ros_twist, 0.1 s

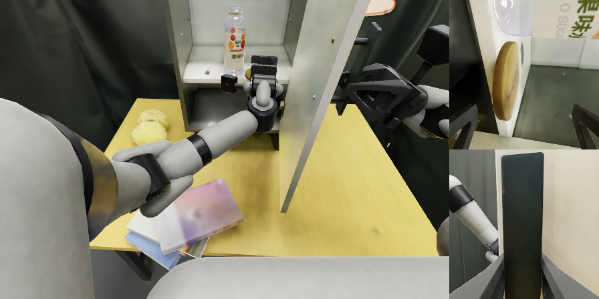R 384 -135 498, -7 95 30, 100 7 1, 30. L 683 -50 361, 98 -14 -16, 16 -2 99, 89. Base. Camera 63 60 679, 70 0 -72, 0 -100 0

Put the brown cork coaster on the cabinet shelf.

right_twist: {linear: {x: 0.000, y: 0.000, z: 0.000}, angular: {x: 0.00, y: 0.00, z: 0.00}}
right_gripper: {position: 0.019}
left_twist: {linear: {x: -0.030, y: 0.010, z: 0.008}, angular: {x: 0.01, y: -0.05, z: 0.02}}
left_gripper: {position: 0.090}
cmd_vel: {linear: {x: 0.000, y: 0.000}, angular: {z: 0.00}}
